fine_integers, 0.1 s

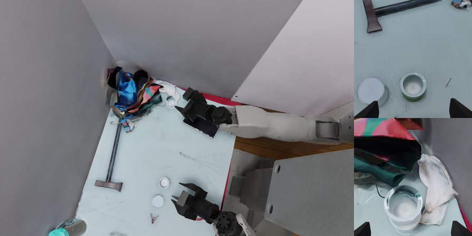R 500 -244 137, 80 -27 -53, -32 -95 0, 67. L 405 110 169, 79 -14 -60, -17 -99 0, 61. Camera 428 52 966, 8 -25 -96, -95 -30 0
49988,-24375,13714,25794,-4270,14325,6728,40507,10957,16881,27312,-2382,13721,6087

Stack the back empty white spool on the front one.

47111,-24359,16003,25324,-4778,14484,6809,40499,10976,16866,27312,-2382,13714,6159
